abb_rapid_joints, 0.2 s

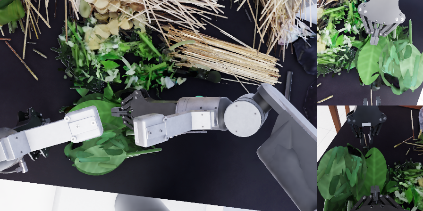R joints 18 0 -52 -43 -23 -15 45, 258 153 66, -14 74 -66, 96 28 10, 0. L joints 26 47 21 -92 6 19 -34, 203 278 62, 17 -30 -94, -88 -48 -1, 18. Camera 264 237 715, 3 -25 -97, 19 -95 25
T_ROB_R: MoveAbsJ [18.1,0.1,-51.8,-43.2,-23.0,-15.2,45.1], vmax, fine, tool0;
T_ROB_R: g_MoveTo 0.0;
T_ROB_L: MoveAbsJ [25.7,46.7,20.8,-91.5,6.1,18.8,-34.4], vmax, fine, tool0;
T_ROB_L: g_MoveTo 18.1;

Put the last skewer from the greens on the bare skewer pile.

T_ROB_L: MoveAbsJ [24.7,46.1,21.5,-90.7,6.5,18.8,-34.6], vmax, fine, tool0;
T_ROB_L: g_MoveTo 18.6;
